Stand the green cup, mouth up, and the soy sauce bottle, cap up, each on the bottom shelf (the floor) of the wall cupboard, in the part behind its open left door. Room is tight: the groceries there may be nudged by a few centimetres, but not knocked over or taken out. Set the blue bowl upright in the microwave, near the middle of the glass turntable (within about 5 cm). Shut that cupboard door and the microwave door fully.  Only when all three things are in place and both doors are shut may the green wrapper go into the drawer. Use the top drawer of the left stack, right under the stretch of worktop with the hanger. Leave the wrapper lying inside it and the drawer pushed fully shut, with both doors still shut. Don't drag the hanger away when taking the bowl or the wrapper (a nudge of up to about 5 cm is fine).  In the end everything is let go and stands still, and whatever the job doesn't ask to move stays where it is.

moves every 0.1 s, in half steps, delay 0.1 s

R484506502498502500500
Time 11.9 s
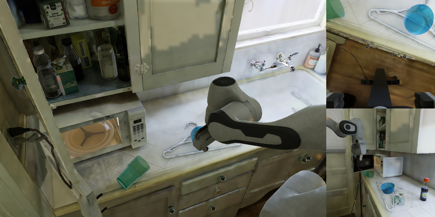C542 R553690403501600497578501563078e625610314

R468512502496506502500
R426526508490512502500
R400536512486518502500
R378542515484520502500
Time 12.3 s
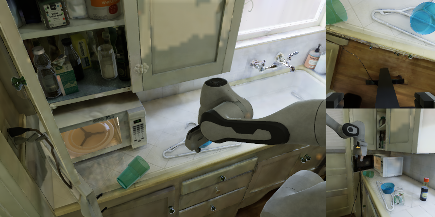C542 R544694404500600493582505557078e618606321

R376542515484520504500
R378540513486524504500
R380542515486526504500
R378546513488528502500
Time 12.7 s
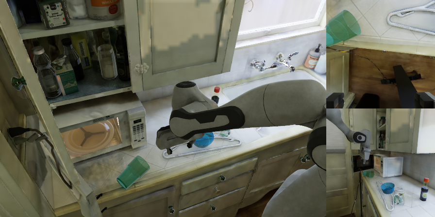C542 R521702406496598483589512544078e602602339

R378546513488532502500
R378546509492538500500
R380548509494544498500
R390546505500548494500
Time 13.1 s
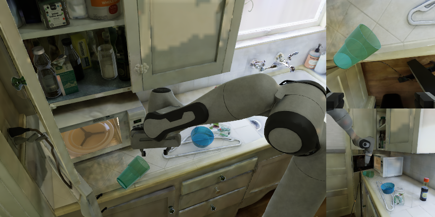C542 R493713408489597477598515515078e582607356

R398546504504552492500
R420538502510554488500
R436534498512554486500
R458528496514554482500
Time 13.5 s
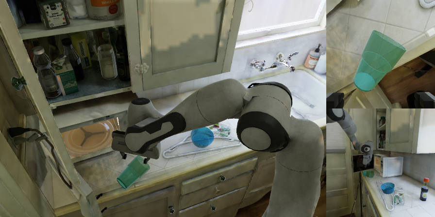C542 R473722408487598485596509475078e568614363

R468524496516554480500
R480520498518546482500
R486514496516538484500
R494510498510524488500
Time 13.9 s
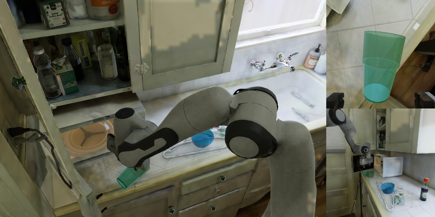C542 R467727406497600499581502442078e561617362

R496506502506514492500
R498504504502508498500
hold
hold
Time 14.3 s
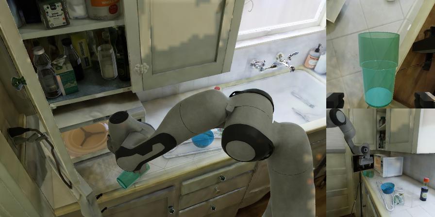C542 R467728406502600502575500434078e559618361

hold
R498514500
R498528502
R498554502
R498566502502502498500
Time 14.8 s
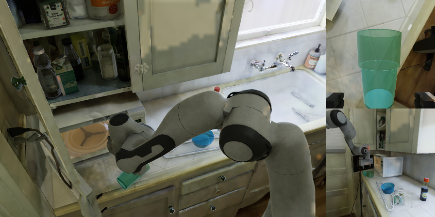C542 R467731406502600502575500434078e558619361

R498562500
R496550502
R498538502e474518490
R500540502e474520488
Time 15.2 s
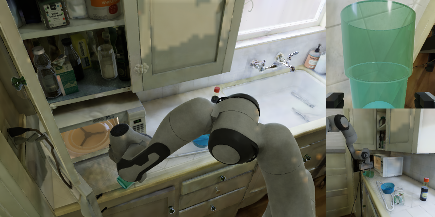C542 R467744406503600503575500434078e552625363

R496528498
R498516502
R500504506500500502495
R500502502500500502495
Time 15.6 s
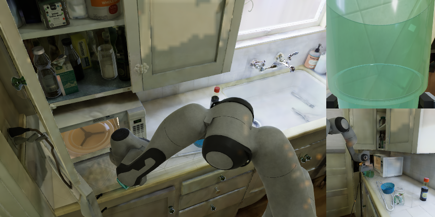C542 R466749406503600503575500434078e548627362

R500502498498500500490
R500502498498500500495e494502490
R500502498498500500495e494502490
R500502498500500500495
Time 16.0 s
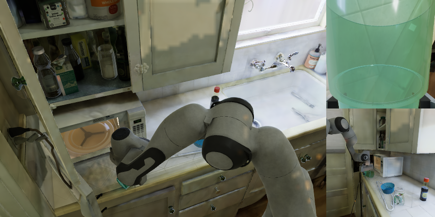C542 R466749407502600503575500434072e548627362

R500502500500500500505
hold
R502490502
R500476500
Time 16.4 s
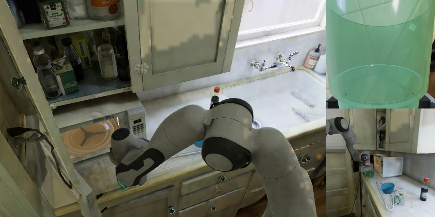C542 R466749406502600503575500434072e548627361

R494442504506494506500
R488414506512488512500
R478412510524476528500
R468426514534466540500
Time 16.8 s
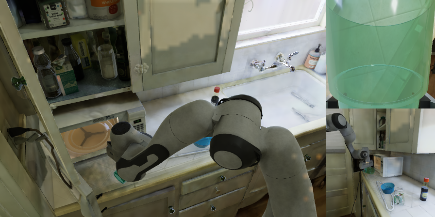C542 R463737408494599509579511440072e553622359

R466444518540464546500
R468446518540466544500
R466436522540464542500
R466430522544464538500
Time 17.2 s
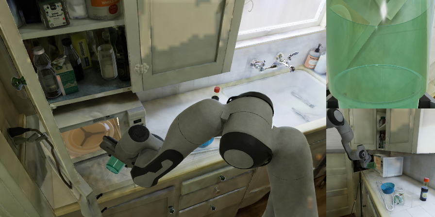C542 R456724412458586530581550471072e557618356

R472410530550466528500
R474396530556468518500
R484376534560474504500
R494368538564482494500
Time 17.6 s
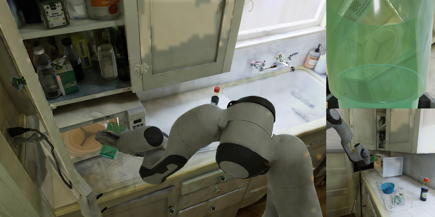C542 R450704418434562543573566516072e555619349

R502366536564490486500
R504368532564494480500
R512368538562500474500
R516364540562504472500
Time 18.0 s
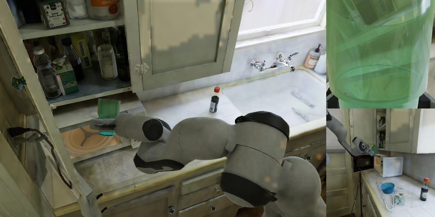C542 R450681424435547560576545547072e555618334

R516380532552506474500
R514398526546506478500
R512432518530504486500
R508452512518504494500
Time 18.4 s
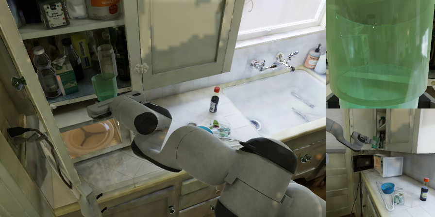C542 R453655432445530578582504556072e552624318

R504480500506502498500
R502484498
R502492498
R502492500
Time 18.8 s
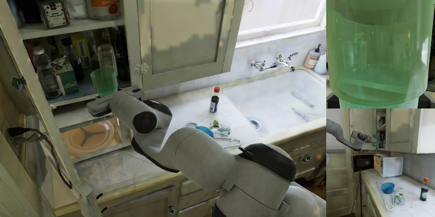C542 R453652433447527580583499556072e551626316

R502492500
R502492498
R500494498
hold
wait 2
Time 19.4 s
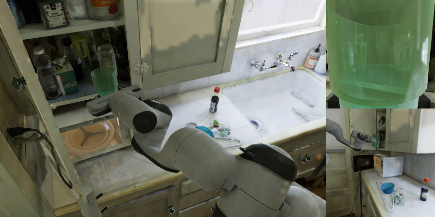C542 R453651433447527580583500555072e551626316

R492500512504500502500
R484502526506500504500
R462506554512500508500
R448510574518498510500
R440510584518498512500
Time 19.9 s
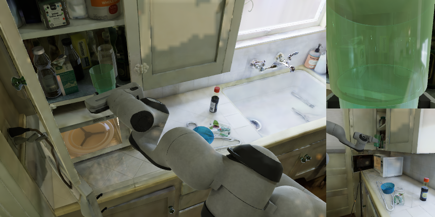C542 R449651440446520582583499555072e544632321

R442512580514500512500
R446504568510500506500
R450504562506500504500
R454506564
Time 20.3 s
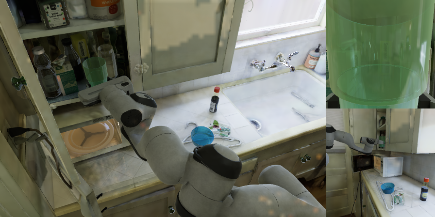C542 R438654456445509583583499555072e531646335

R452506568
R450508566
R452508566
R462512552
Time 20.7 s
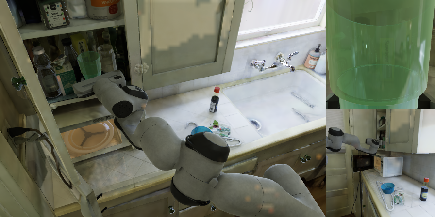C542 R430655470445508583583500555072e529652351

R470518538
R482518514
R492514504
R500508500500500500514
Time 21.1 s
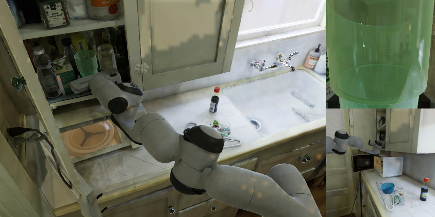C542 R425658476445508583583499555072e529658361

R500508500500500500507
R500508500500500500506
hold
hold
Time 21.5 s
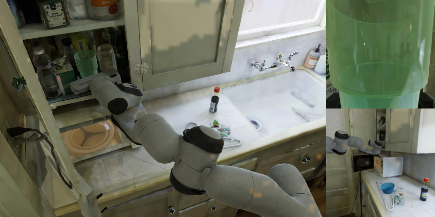C542 R425658476445508583583499555077e528658361

hold
R508500488
R516496476
R536492448
R550490428
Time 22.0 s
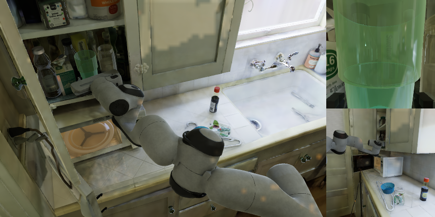C542 R427658473444507583583499556077e528656355

R564488414496504498500
R568490412494506498500
R584486412488512498500
R598486414482518500500
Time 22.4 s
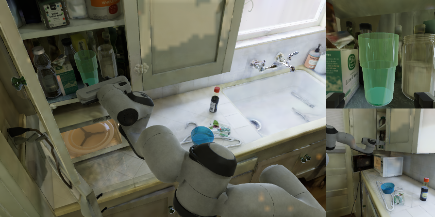C542 R439654456447510584585501553077e531647334

R610520439480524500495
R614552465482526502495
R612580497486526504490
R606582508488524506490
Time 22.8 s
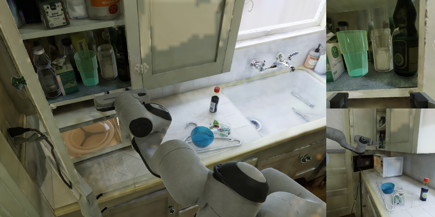C542 R459658445460520589592508539068e540639315

R598584510488522506495
R596588510490520504490
R594590510490520506490
R594590508490522506491
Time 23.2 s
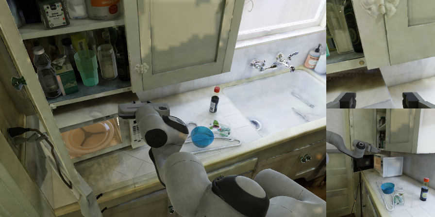C542 R481675448476527593597515521051e540643308

R596588502490524506500
R596586498492524506495
R600586494492526506505
R600586492492528508500
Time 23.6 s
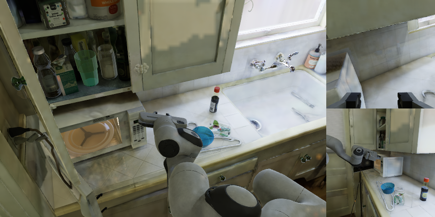C542 R503693449491533594598522502041e538649305

R600584488492528508500
R598582486492526506500
R600582484492528506500
R602582484492530508500
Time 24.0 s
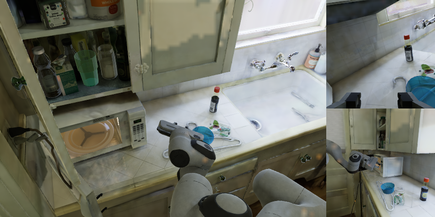C542 R528712447511539592593528477041e536655303

R602582484492530508500
R602582482492528508500
R588572484492524506500
R574564484494522506500
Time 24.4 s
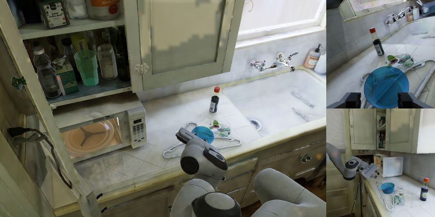C542 R548726444527544586585532457041e534659305

R548544488496514504500
R530530490496508502500
R508514496
R500510498
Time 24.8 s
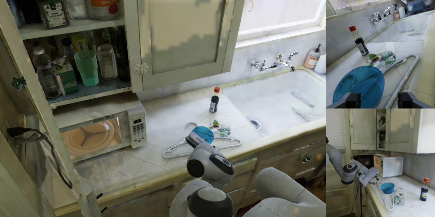C542 R560735441536547581578533447041e531660309

R496508498
R498508498
R498506498
R498504500
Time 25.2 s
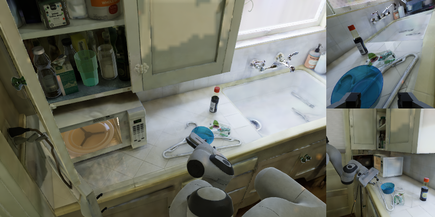C542 R560736441536547581578533446041e531660309

hold
hold
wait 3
R502512510500506502500
R506524522502512502500
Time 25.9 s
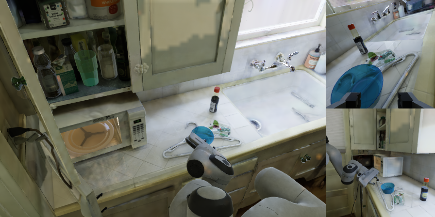C542 R560736441536548580577533446041e531661311

R510540542504518504486
R514548552506520506486
R514544546502512504500
R514532536500504500506
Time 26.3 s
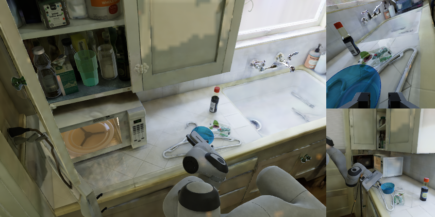C542 R563745449544548576569537438023e526668319

R514524526
R514526526
R510518522
R508510514
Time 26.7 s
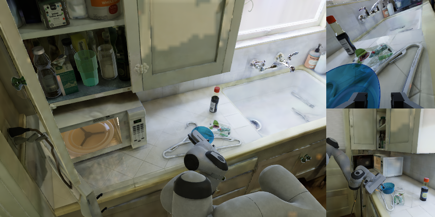C542 R566750455545548576568536437026e523672327

R502502504502500500475
R498502498502500500475
R498502500502500500492
hold
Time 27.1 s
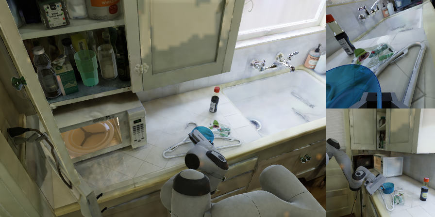C542 R566751456544548576568537437005e523673330

hold
hold
hold
R500488500
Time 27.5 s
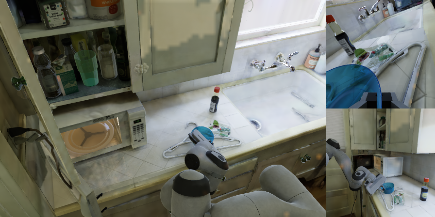C542 R566751456544547576568537437005e523673330

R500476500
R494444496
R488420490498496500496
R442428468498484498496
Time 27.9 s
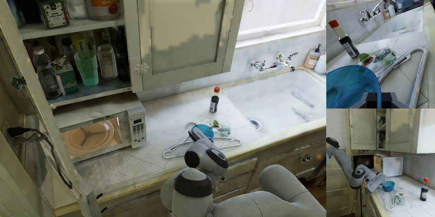C542 R565746457544547576568537437004e523671328

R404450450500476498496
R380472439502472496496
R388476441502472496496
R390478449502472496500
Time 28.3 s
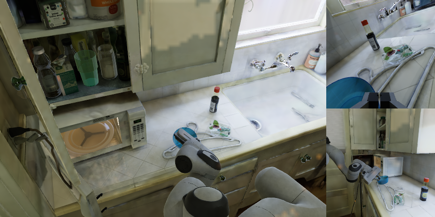C542 R546736448532547582578536450002e530663311

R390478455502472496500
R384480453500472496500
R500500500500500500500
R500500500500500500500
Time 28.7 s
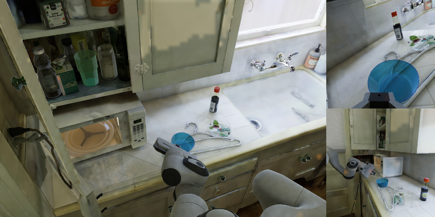C542 R521732436514546588588535468000e537663297

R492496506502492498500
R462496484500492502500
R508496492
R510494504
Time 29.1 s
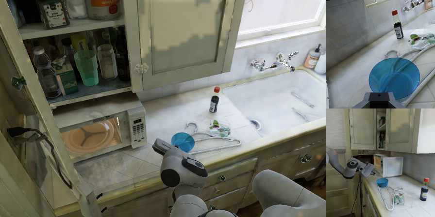C542 R520733435513546588589534469000e537664297

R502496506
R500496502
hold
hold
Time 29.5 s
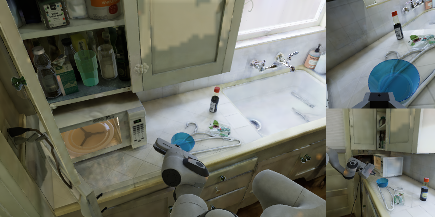C542 R521732436512545588589535470000e537663297

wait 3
R536506492494510498540
R572510484490522498540
R580510478490524500533
R564508476492518500512
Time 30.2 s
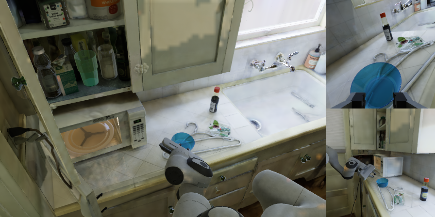C542 R529734435520548585586532461031e538661297

R534506486494510500500
R510502496
R494498502
hold
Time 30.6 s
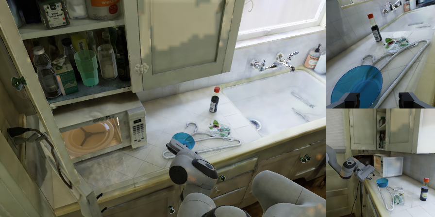C542 R537734432527552581583531453043e540657296

hold
R502514512502502502500
R504526524
R508548544502504502484
R510558554502506504484
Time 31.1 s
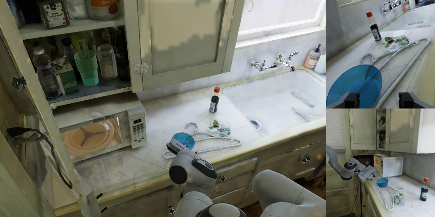C542 R538738435528552581582532452036e537659300

R510550548
R508538538502500500505
R508528526
R506530526
